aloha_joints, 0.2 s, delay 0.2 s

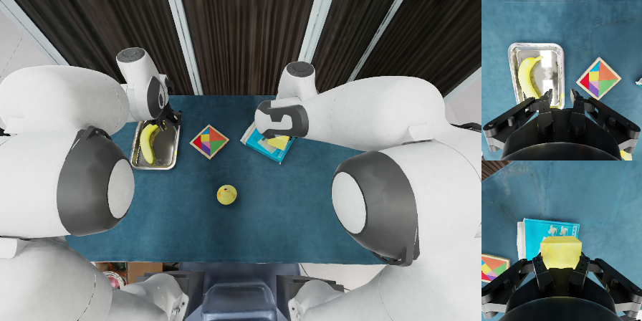R joints 6 22 5 -122 -3 144 -8, 567 -139 98, 1 0 -100, -40 -92 -1, 62. L joints -14 19 18 -123 -9 140 -37, 568 282 125, 0 0 -100, 3 -100 0, 40. Camera 104 -11 869, 41 2 -91, 4 -100 -1
[-0.253, 0.324, 0.313, -2.146, -0.152, 2.445, -0.653, 0.47, 0.103, 0.379, 0.089, -2.131, -0.050, 2.518, -0.146, 0.73]

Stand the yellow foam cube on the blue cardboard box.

[-0.253, 0.324, 0.313, -2.146, -0.152, 2.445, -0.653, 0.47, 0.144, 0.421, 0.086, -2.054, -0.060, 2.469, -0.057, 0.26]
